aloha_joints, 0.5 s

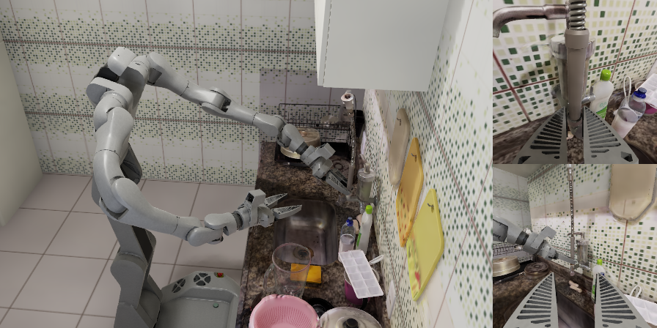R joints -28 -75 -83 -98 68 29 12, 624 -163 320, 74 66 -14, 67 -74 0, 70. L joints 18 11 43 -39 -36 22 -8, 854 66 224, 78 -34 -53, -39 -92 1, 28. Camera 614 -1548 1431, -9 82 -56, 99 11 0
[0.308, 0.186, 0.755, -0.673, -0.622, 0.389, -0.134, 0.23, -0.492, -1.315, -1.442, -1.705, 1.189, 0.503, 0.215, 0.59]

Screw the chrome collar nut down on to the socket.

[0.292, 0.185, 0.768, -0.638, -0.615, 0.369, -0.175, 0.22, -0.492, -1.315, -1.442, -1.705, 1.189, 0.503, 0.215, 0.60]
